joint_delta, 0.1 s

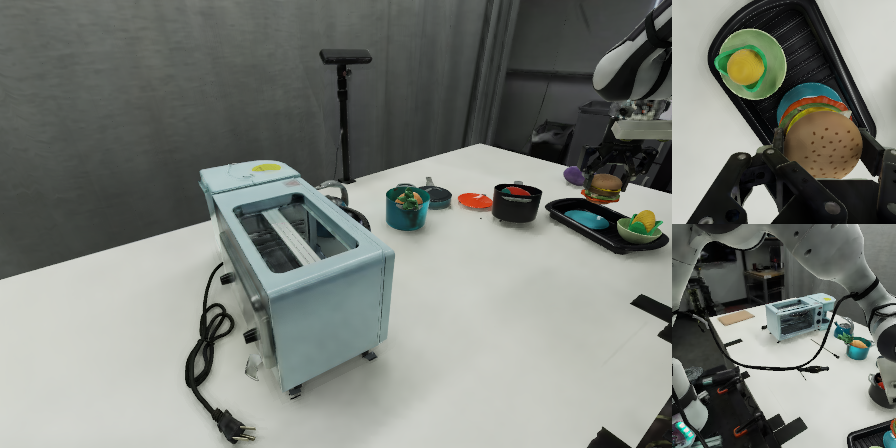R joints -20 36 -21 -104 16 137 2, 509 -413 114, 0 -3 -100, 77 64 -2, 67. Camera 272 546 458, 71 -49 -50, -57 -82 -2

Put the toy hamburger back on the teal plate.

R460575531580530495468460
